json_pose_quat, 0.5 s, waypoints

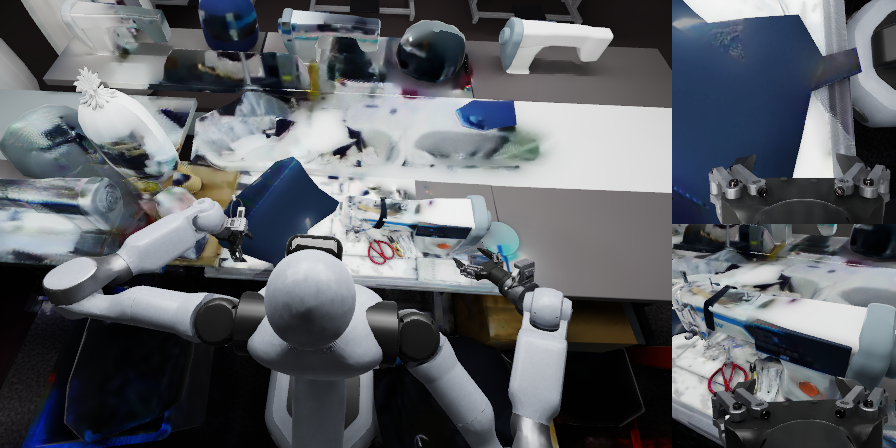R 299 -428 244, 73 36 -58, 43 -90 -2, 90. L 345 303 63, 7 -20 -98, -100 2 -8, 90. Camera -166 -46 1214, 49 3 -87, 6 -100 1
{"right": {"position": [0.299, -0.428, 0.244], "rotation": [0.109, -0.867, -0.191, -0.446], "gripper": 0.090}, "left": {"position": [0.345, 0.303, 0.063], "rotation": [0.043, 0.693, -0.713, 0.098], "gripper": 0.090}}

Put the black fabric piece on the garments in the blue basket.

{"left": {"position": [0.346, 0.304, 0.031], "rotation": [-0.001, 0.587, -0.809, 0.000]}}
